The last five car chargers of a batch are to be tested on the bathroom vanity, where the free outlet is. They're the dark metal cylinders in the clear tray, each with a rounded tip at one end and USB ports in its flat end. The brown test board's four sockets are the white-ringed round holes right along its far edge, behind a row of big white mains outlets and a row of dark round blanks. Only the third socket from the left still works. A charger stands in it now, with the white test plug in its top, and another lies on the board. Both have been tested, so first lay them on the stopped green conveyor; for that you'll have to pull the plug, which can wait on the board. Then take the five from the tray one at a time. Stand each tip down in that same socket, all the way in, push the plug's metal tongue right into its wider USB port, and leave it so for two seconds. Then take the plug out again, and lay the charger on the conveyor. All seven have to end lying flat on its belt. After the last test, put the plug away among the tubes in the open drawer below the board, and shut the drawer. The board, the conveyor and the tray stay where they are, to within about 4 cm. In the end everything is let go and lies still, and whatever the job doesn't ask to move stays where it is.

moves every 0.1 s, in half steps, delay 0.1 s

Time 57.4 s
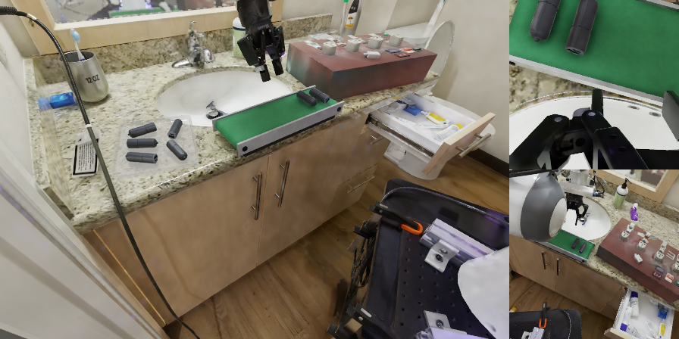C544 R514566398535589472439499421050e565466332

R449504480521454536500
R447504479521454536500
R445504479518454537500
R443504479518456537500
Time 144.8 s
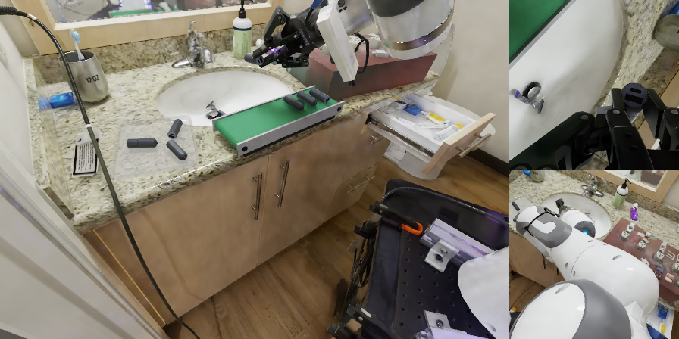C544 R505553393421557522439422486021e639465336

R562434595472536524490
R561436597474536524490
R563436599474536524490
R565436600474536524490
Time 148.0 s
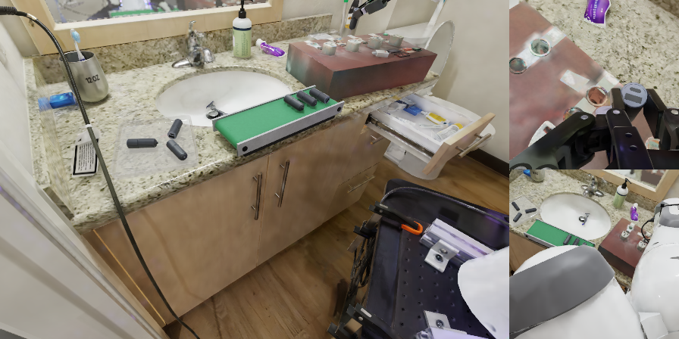C544 R581545473442567546545479587021e632461335

R553528551480522511490
R544526544484516510490
R538530541486514510490
R536532538487514508490
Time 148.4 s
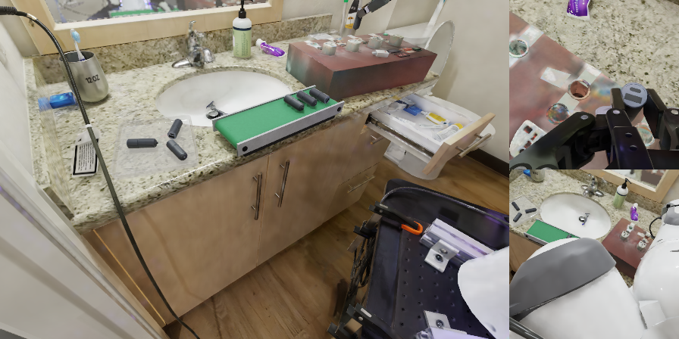C544 R586545477444569546553488584021e630462337

R537534536487512508490
R535534534489512506490
R533534534489510506490
R530532529491508507490
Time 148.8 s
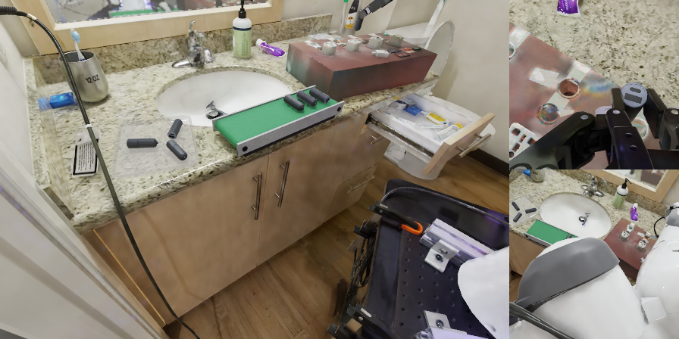C544 R588547480445570546558493581021e630464339

R530532529491508507490
R532534529491508505490
R530534525491508505490
R527532523493506503490
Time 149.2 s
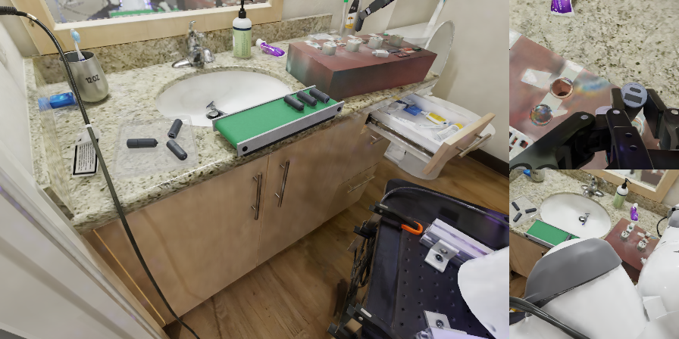C544 R590548482445570545561496579021e630465341

R523530520493504503490
R521528518495502503490
R522528516495502503490
R524528516
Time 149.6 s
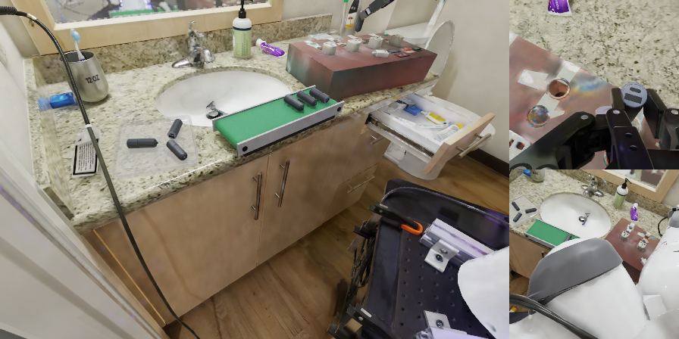C544 R590548482445571545561497579021e630466342

R520526513
R513518510
R505508507
hold
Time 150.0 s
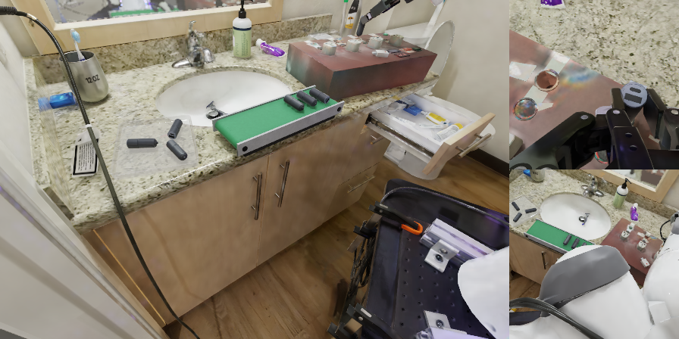C544 R593552484445571544562499578021e631469344

R498494498
R497492495
R497494495
R497496493
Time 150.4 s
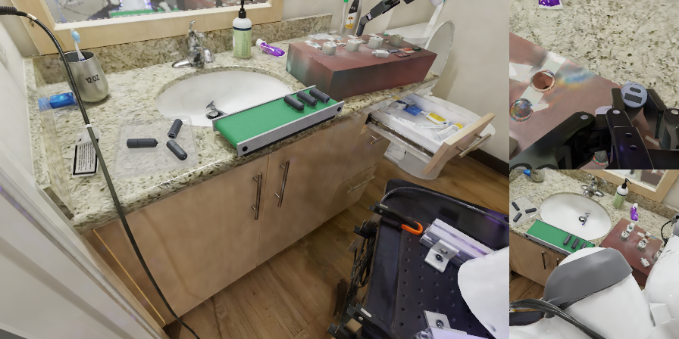C544 R593552485445570545562499578021e631470344

R499498494
R501498494
R503498494
R503498494
R503498494
R503500494
R501500494
